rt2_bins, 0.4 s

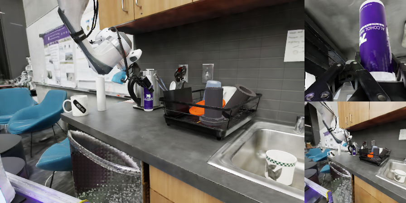R 614 -210 143, 49 -42 -77, 66 75 1, 48. Camera -184 -555 256, 91 37 -19, 38 -93 -2

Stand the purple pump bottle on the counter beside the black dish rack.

0 126 128 129 128 128 128 233
